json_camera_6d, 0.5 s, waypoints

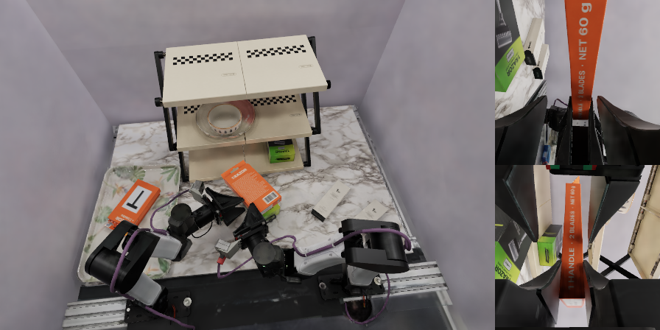R 12 138 861, -44 -69 57, -8 -60 -80, 21. L -26 126 888, 81 -49 34, -5 -63 -78, 59. Camera 962, -2 -55 -83
{"right": {"position": [0.012, 0.138, 0.861], "rotation": [-0.892, 0.402, -0.208, -0.084, -0.599, -0.796], "gripper": 0.021}, "left": {"position": [-0.026, 0.126, 0.888], "rotation": [-0.591, -0.607, 0.531, -0.051, -0.629, -0.776], "gripper": 0.059}}

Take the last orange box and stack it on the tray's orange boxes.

{"right": {"position": [0.011, 0.138, 0.861], "rotation": [-0.892, 0.402, -0.208, -0.084, -0.599, -0.796], "gripper": 0.000}, "left": {"position": [-0.014, 0.111, 0.890], "rotation": [-0.597, -0.613, 0.517, -0.066, -0.605, -0.793], "gripper": 0.060}}
